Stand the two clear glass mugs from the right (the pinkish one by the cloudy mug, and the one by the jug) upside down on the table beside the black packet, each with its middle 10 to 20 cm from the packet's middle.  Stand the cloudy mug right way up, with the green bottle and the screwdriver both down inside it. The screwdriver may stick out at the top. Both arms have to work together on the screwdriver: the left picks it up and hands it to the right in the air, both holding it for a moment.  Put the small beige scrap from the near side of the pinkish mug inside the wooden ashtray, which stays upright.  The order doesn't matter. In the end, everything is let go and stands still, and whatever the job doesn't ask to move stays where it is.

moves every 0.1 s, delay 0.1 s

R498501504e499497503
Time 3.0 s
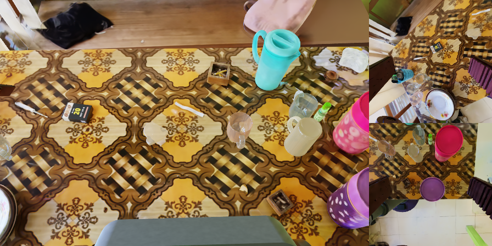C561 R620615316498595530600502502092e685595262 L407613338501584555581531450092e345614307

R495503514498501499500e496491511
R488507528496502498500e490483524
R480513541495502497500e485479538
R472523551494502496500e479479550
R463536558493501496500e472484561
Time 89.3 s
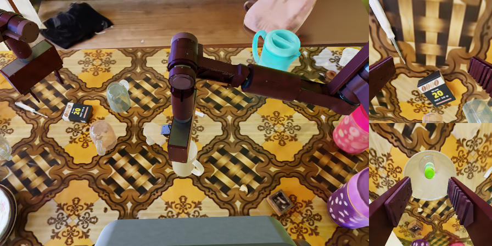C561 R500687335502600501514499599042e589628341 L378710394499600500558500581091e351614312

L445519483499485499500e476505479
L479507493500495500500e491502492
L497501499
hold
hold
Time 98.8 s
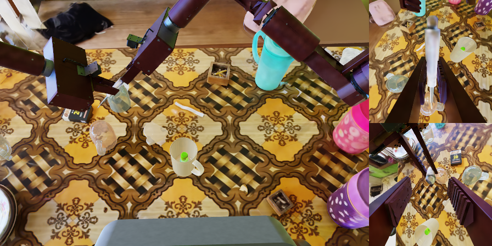C561 R465644363436574480509534594042e591621341 L457656361567571520530499405011e333612291

R491510497
R491510497 Le500508501
R491510498 Le500509502
R494508499
R496505499
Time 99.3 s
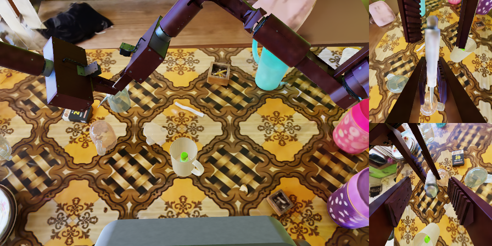C561 R460650361436574480509534594042e588623341 L457655361567571520529500404011e333614292

R496504499
R498503499500500499494
R500501500500500499494
R500500500500500500489
R500500500500500500489
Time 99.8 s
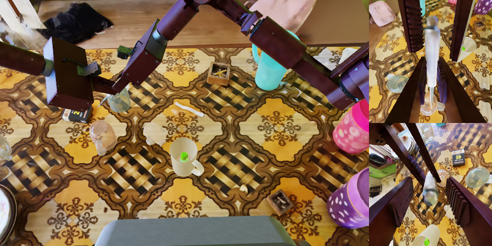C561 R459651361436574480509534594034e587624341 L457655361567571521529500404011e333614292

R500500500500500500489
R500500500500500500489
R500500500500500500489
R500500500500500500489
R500500500500500500492
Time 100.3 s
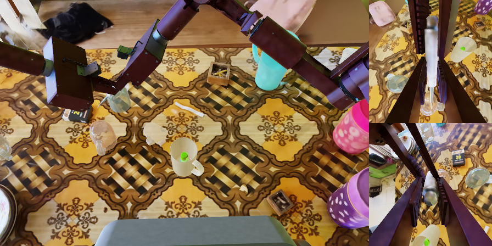C561 R459651361436574480509534594015e587624341 L457655361567571521529500404011e333614292

R500500500500500500493
R500500500500500500495
R500500500500500500495
R500500500500500500504
hold
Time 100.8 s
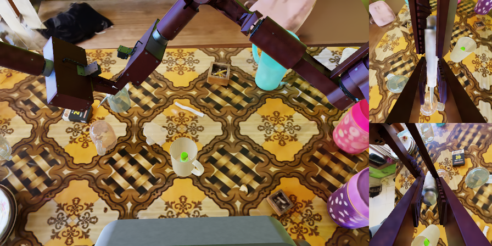C561 R459651361436574480509533594014e587624341 L457655361567571521529500404011e333614292

hold
hold
L500500500500500500534
L500500500500500500534
L500500500500500500514
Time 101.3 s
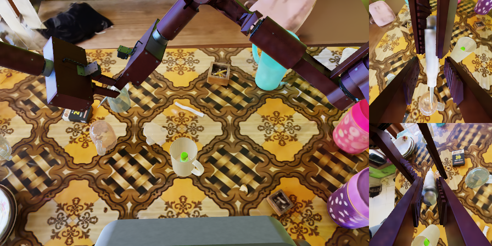C561 R459651361436574480509533594014e587623341 L457655361567571521529500404044e333614292

hold
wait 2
R501497500 L497495500
R502493501 L494489499
R503492501 L493488498
R503493501 L493489498e497505497
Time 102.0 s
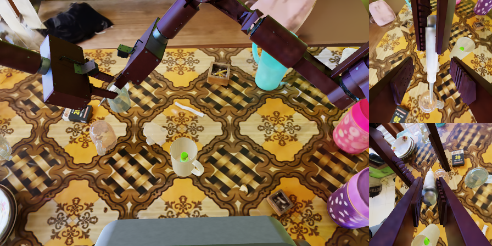C561 R460649361436574480509533594014e587623341 L455652360567572520530499404044e332614291

R503494501 L493489498e497506497
R502493501 L493490498
R503492501 L493489499
R503493501 L494490498
R501497500 L497494499
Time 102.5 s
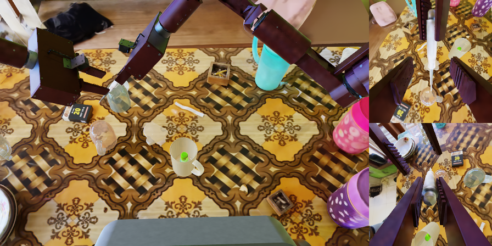C561 R461646362436574480509533594014e587621341 L451647359567572520530499405044e331614289

hold
hold
hold
R502503495500499498500e499500500
R509511481500498491500e496499500
R520520466500498483500e493498499
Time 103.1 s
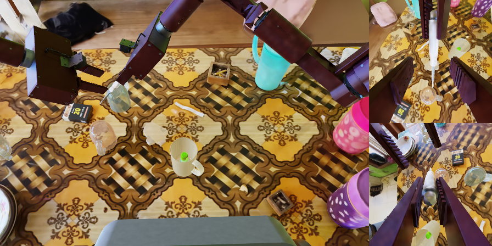C561 R463647360439576479510533594014e587620341 L451646359567572520530500405044e331614289

R530526458501498476500e490498499
R539526459503499472500e487497499
R544521465506502472500e487497498
R546515474509504474500e488498498
R542508482510505477500e489498498
